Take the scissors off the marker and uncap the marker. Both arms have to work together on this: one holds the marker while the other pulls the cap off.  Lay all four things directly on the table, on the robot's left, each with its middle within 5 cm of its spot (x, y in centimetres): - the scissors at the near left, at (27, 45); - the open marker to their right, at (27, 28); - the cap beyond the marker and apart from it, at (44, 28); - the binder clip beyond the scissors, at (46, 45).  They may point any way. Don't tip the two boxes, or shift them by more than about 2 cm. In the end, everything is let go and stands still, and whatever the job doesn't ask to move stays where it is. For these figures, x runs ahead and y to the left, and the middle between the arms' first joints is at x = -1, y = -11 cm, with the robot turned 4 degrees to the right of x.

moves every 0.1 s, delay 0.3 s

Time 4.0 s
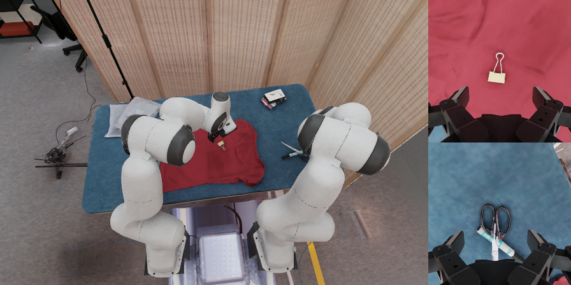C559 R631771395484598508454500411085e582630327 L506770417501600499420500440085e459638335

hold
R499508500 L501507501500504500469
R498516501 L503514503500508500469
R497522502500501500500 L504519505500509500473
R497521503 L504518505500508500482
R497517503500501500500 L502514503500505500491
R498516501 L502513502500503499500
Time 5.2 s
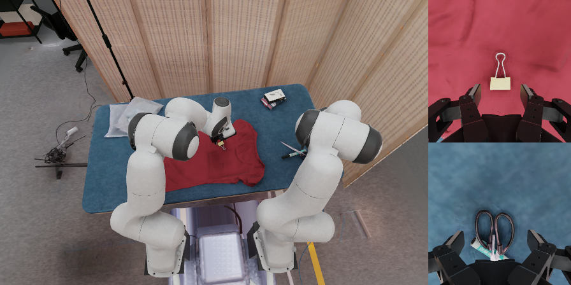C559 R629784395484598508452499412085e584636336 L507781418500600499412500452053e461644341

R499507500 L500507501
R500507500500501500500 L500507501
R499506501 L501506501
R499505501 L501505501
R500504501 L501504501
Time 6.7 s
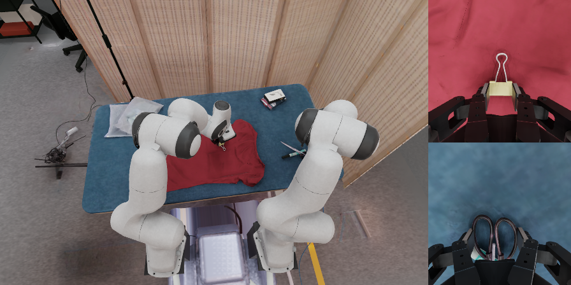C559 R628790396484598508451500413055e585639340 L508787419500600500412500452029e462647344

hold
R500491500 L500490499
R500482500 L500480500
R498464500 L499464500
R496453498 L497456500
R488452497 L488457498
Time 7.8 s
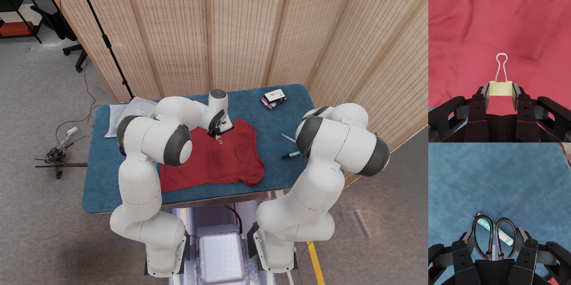C559 R623768397484598509452500412055e579629324 L501766418499600500413499451029e456636332

R464495499500497500490 L467500496500498500490
R465497499500498500490 L468500497501498500490
R466498499500498499490 L467500497501498499490
R465498499500497499490 L467500497500498499490
R464498498 L466500498500498499490
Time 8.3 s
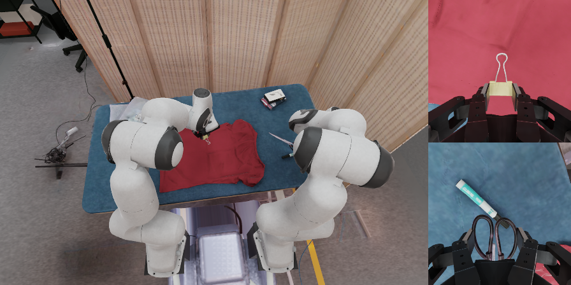C559 R605763396484598507457499410055e575625314 L484763415499600499415499448029e451631326

R465497499500498500490 L467500498501498500490
R466498499500497500490 L468500497
R466498499500497500490 L467500497500498500490
R466498499500498500490 L467501498
R466497499501498500490 L467500498501498499490
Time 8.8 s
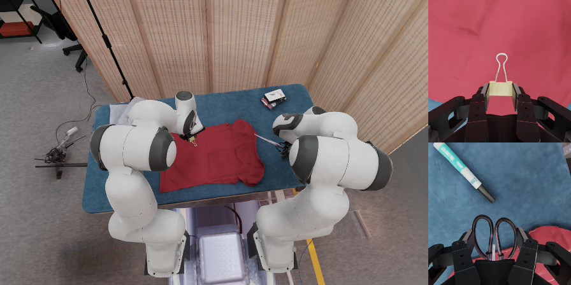C559 R587763396484599506461499408055e572623309 L466764412500600499417499444029e446629323

R465497499501498500490 L467500497501498499490
R464498499500498500490 L467500497501498499490
R464498499500497500490 L466500498500498500490
R466498500 L467500499501498500490
R466498500500498500490 L467500498500498500490
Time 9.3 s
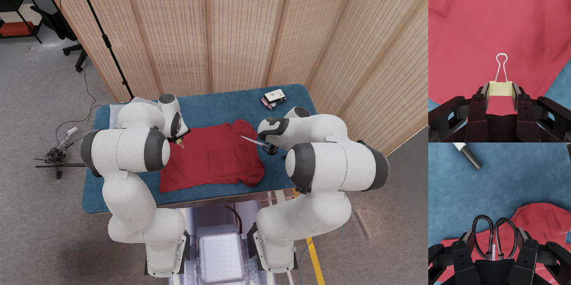C559 R569762395484598506466500406055e569623307 L448765409500600499419500441029e442628320

R465498499500497500490 L467500498
R465498500500497500490 L466501498500498500490
R466498501 L467501498
R466499501500498501490 L467501498501498499490
R465499501500497500490 L467501498
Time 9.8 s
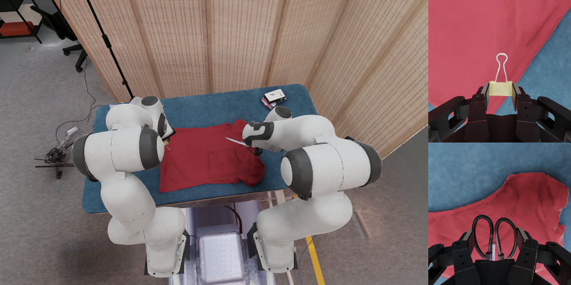C559 R550762394484599505472500404055e565623306 L430766407500600499422499438029e438627319

R465499500500498500490 L466501499501498500490
R466498501500498500490 L466502499500498500490
R468498501500497500490 L466502500500498500490
R470499501 L465501500
R472499500500498500490 L466501499500498500490
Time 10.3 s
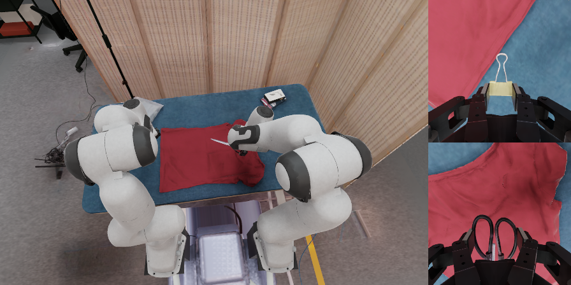C559 R532762394483598504476500403055e562623308 L412767404500600499424500435029e434628319

R474499500 L467501499500498500490
R478498501500499500490 L466501499500498500490
R480499501500498500490 L465501500501498499490
R482499501 L466501499501498499490
R484499501 L466501499500498500490
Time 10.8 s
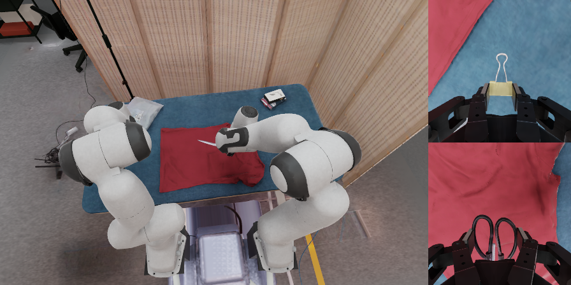C559 R516761393482598503480500402055e558624310 L394768401500600499427499432029e430629321

R486498501500499499490 L466501500
R487498500 L465501500500498500490
R488499500 L464502499
R489499500500499500490 L465502499500498499490
R491499501 L468504500
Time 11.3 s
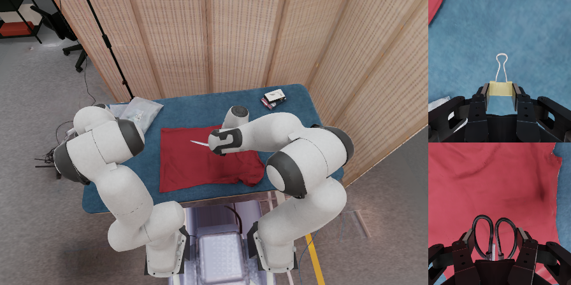C559 R507761393482598503482500402055e556625312 L376768399500600499430499429029e425631323

R491499501 L469506501500498500490
R495499500 L473511500
L476514501
R502499500 L482516502501499500490
R502499500 L485517502
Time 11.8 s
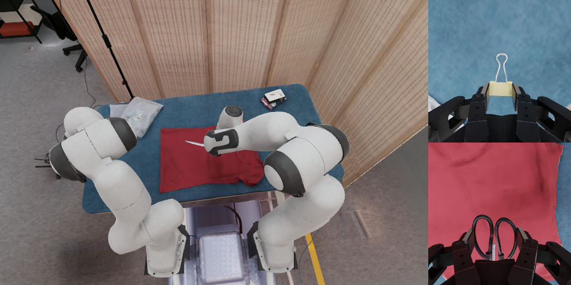C559 R502761393482598503484500401055e555625314 L359771396500600499433499426029e418635327

R502499500 L490516503
R502499500 L492516503
L494514503
L495513503
L497507504
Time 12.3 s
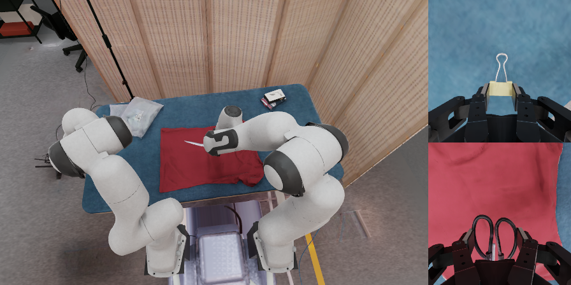C559 R502761393482598503484500401055e554625314 L352780395500600499434499425029e413640332

L498506504
L498505503
L498507502
L498505503
L499504504
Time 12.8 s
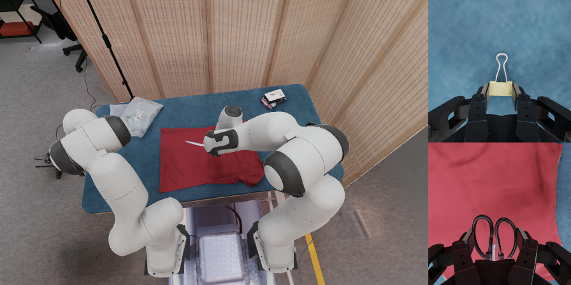C559 R502761393483598503483500401055e555625314 L350785395500600499434499425029e410643335

L498505504
L498506503
L498504503
L499500503
L499499503
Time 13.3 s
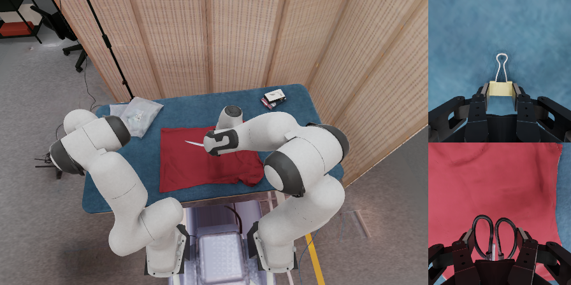C559 R502761393483598503484500401055e555625314 L350788395500600499434499425029e409645336

L499499502
L500499502
L500499502
hold
hold
hold
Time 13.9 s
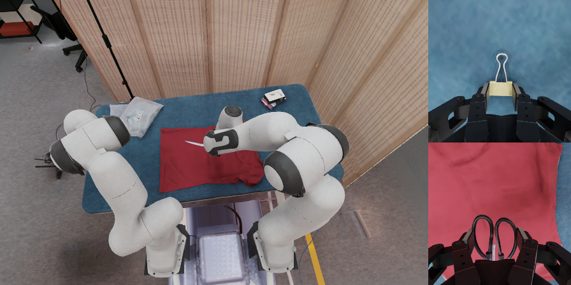C559 R502761393483598503483500401055e555625314 L350789396500600500434500425029e409646336

hold
L500500500500500500529
L500500500500500500529
L500499500500500500529
L500499500500500500522
L500490500500500500513
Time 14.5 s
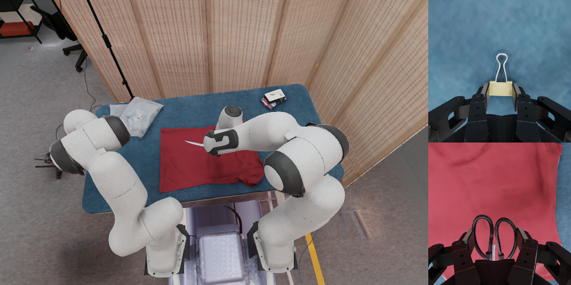C559 R502761393483598503484500401055e555625314 L350788396500600500434500425033e409646336

L500481500500500500505
L501466499
L502459497
L509456497498498500500
L515458498498497499500
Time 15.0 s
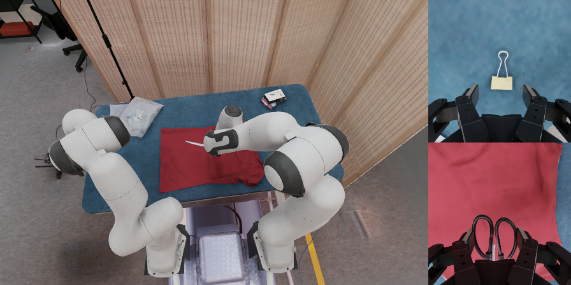C559 R502761393483598503484500401055e555625314 L349783396500600501434501425059e410643334

L523467498498497499525
L526475498498497499525
L530485496498496499522
L531488498498496499513
L532492497498496499505
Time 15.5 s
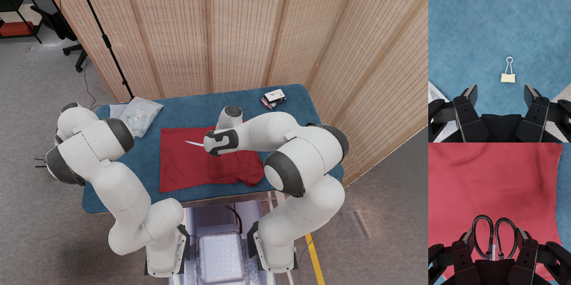C559 R502761393483598503484500401055e555625314 L357763396502600499436501423067e419633324

L533494498498496499500
L533495498498495499500
L533496498498495499500
L533495498498496499500
L533495498499496499500
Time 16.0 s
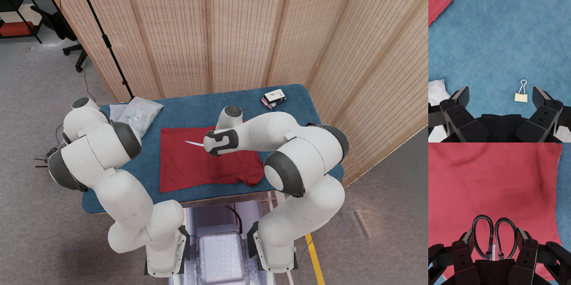C559 R502761393483598503484500401055e555625314 L373758397506600496442500418084e425629318

L534495498499495498500
L534495498499495498500
L533495498498495498500
L533495499499495498500
L534495498499496498500
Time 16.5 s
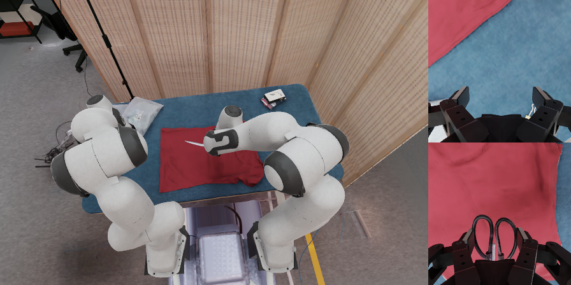C559 R502761393483598503484500401055e555625314 L391755397510599494449500414084e430626313

L533496498499496498500
L534496498498495498500
L533495499499495498500
L533495498499496499500
L534495498499495498500
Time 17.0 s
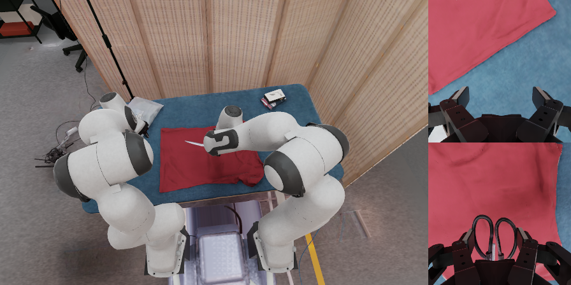C559 R502761393483598503484500401055e555625314 L408753397514599493456500410084e435624309

L534496498499495498500
L533496499499496498500
L533495498499496498500
L534495499499495498500
L533495499499495498500
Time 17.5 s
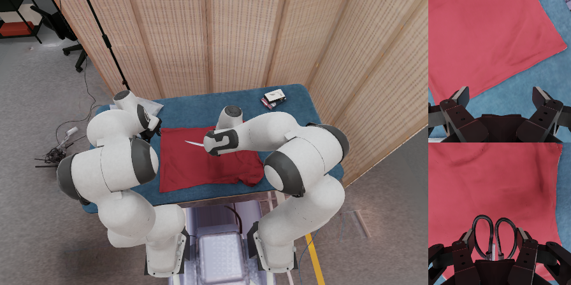C559 R502761393483598503484500401055e555625314 L426750397519598493463500407084e438623305

L533496498499495498500
L533495498499495498500
L533495498499495498500
L531495499500496498500
L529496499500496498500
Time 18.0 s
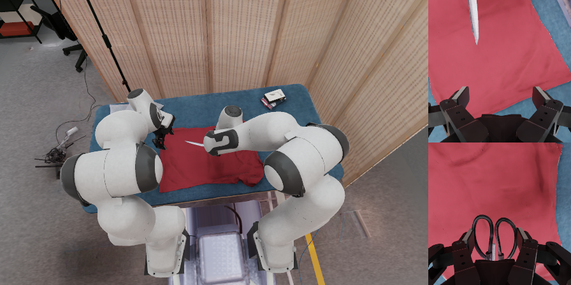C559 R502761393483598503484500401055e555625314 L444748398523597492470500405084e441623302

L525497499500496499500
L524498499499497499500
L521498499499497499500
L519497500500497499500
L517497501500497499500
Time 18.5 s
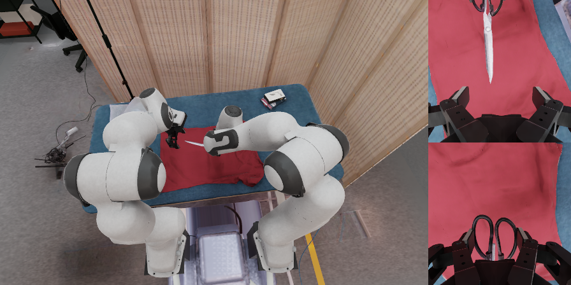C559 R502761393483598503484500401055e555625314 L459745398527596493477500403084e443622300

L517498500500497499500
L514499500
L511499500500498499500
L507499500
L506499500
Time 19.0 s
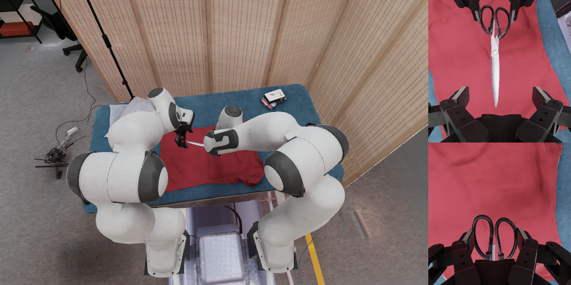C559 R502761393483598503484500401055e555625314 L468744398530595494481500402084e444622300

L506499500
L508499500500498500500
L507499501
L506499501
L506499500
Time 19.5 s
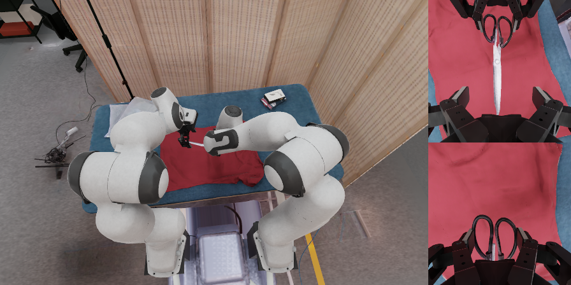C559 R502761393483598503484500401055e555625314 L472743398531595494482500402084e445622300

L504500500
hold
hold
hold
L504506500500499499460
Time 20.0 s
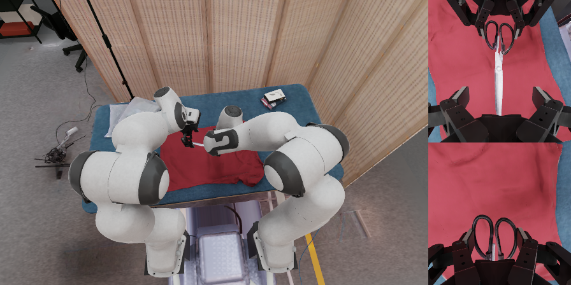C559 R502761393483598503484500401055e555625314 L475743398531595494483500401084e445622300

L509511500500500499460
L511516500500501499460
L510515501500501500469
L506513501500500499478
L504511500500500500486
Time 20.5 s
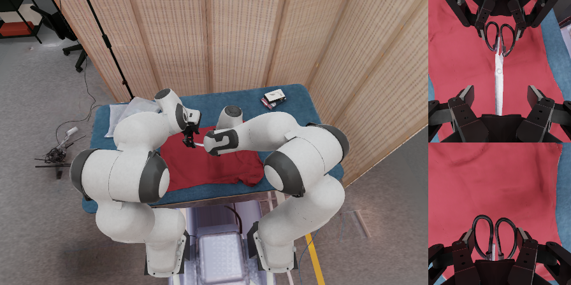C559 R502761393483598503484500401055e555625314 L477746398532594494483500401067e446623301

L503507500500500500495
L503506500
L503506500
L503508500
L503508500
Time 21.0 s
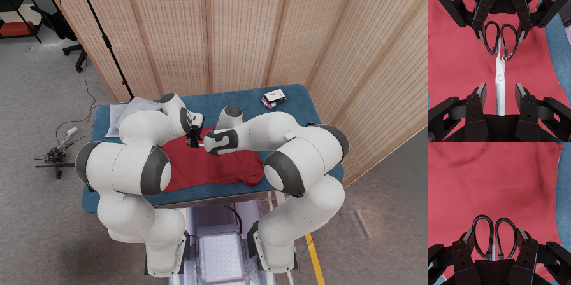C559 R502761393483598503484500401055e555625314 L480751398533594494483499401039e446623306

L502507500
L502506500
L502505500
L502503500
L501502500501500500460
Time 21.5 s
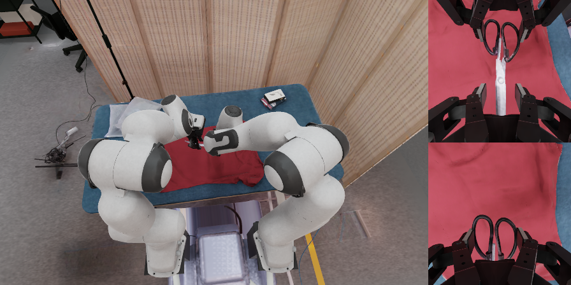C559 R502761393483598503484500401055e555625314 L481754398532594494483499401039e446624308

L501501500501500500460
L501501499500500500464
L501500499500500500473
L500500500500500500482
L500500500500500500485
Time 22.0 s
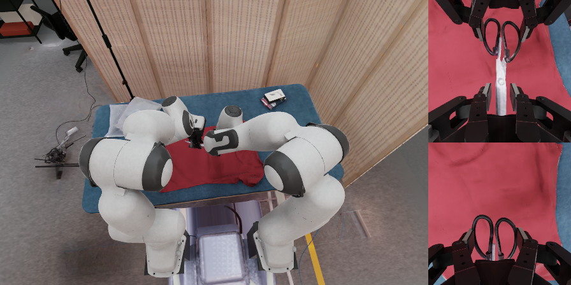C559 R502761393483598503484500401055e555625314 L481755398532594494483500401022e446624309

L500500500500500500485
R500500500500499500530 L500500500500500500485
R500499500500499500530
R500499500500499500530
R500499500499500500524
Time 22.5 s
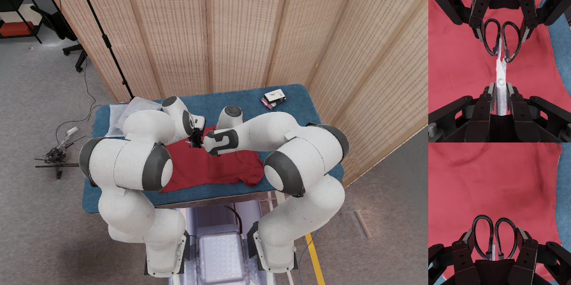C559 R502761393483598503484500401055e555625314 L481755398532594494483500401015e446624309

R511500500499499500516 L491501496500498500490
R520500501500498500507 L482502493500496499490
R532500501500496500500 L471502489500494499490
R534500500500495500500 L468502487500494499490
R535500501500495501500 L468503486500493500490
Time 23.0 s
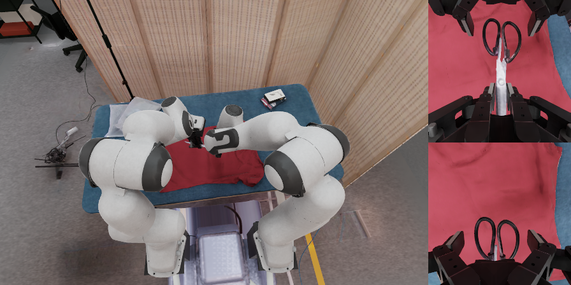C559 R504761394483598502485499401085e555625313 L480756397533594495485499401015e446624308

R535501502500496501500 L468503487500493499490
R535501500500496501500 L467503487500493499490
R534500500500495501500 L467502487500493499490
R534500500500495501500 L468502487500493500490
R535501501500495500500 L469502487500493499490
